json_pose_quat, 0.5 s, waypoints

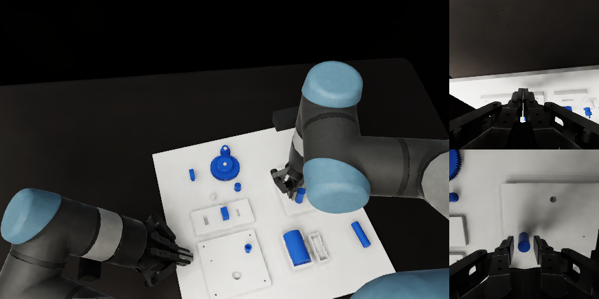R 534 -163 60, 0 0 -100, 24 -97 0, 27. L 417 61 33, 5 -67 -74, 100 7 0, 1. Camera 153 -10 755, 57 -1 -82, -2 -100 0
{"right": {"position": [0.534, -0.163, 0.060], "rotation": [0.001, 0.993, 0.122, -0.001], "gripper": 0.027}, "left": {"position": [0.417, 0.061, 0.033], "rotation": [0.264, 0.637, 0.682, -0.245], "gripper": 0.001}}

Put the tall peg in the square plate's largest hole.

{"right": {"position": [0.534, -0.164, 0.055], "rotation": [0.002, 0.992, 0.122, -0.002], "gripper": 0.028}, "left": {"position": [0.417, 0.061, 0.034], "rotation": [0.263, 0.641, 0.679, -0.245], "gripper": 0.000}}
